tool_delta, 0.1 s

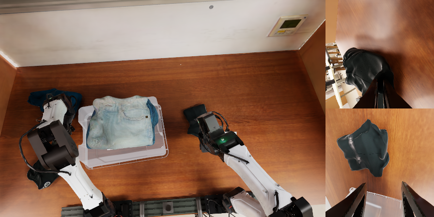R 168 831 216, -2 93 36, 7 36 -93, 47. L -494 894 207, -51 69 -52, 43 72 54, 9. Camera 955, -1 92 38, 100 1 0

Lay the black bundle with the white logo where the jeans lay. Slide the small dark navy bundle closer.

R500500500500500500501 L506509501497500503491
